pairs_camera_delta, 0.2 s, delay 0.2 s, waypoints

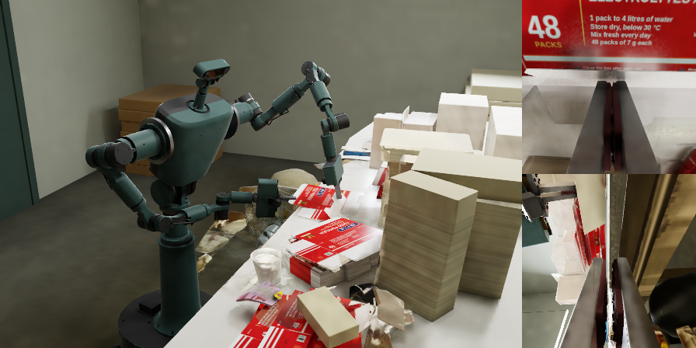R 127 100 2118, 99 4 10, -7 93 36, 2. L 302 83 2063, 23 94 26, 31 -32 89, 0. Base. Camera 831, 0 -94 -34

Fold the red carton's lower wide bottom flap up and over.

R: position x=+0 y=+0 z=+0 rotation rx=-0.3 ry=+0.2 rz=-0.8 grip=-2 | L: position x=-13 y=+18 z=+12 rotation rx=+0.3 ry=+0.0 rz=+0.0 | base forward=+0 left=+0 turn_left=+0.0
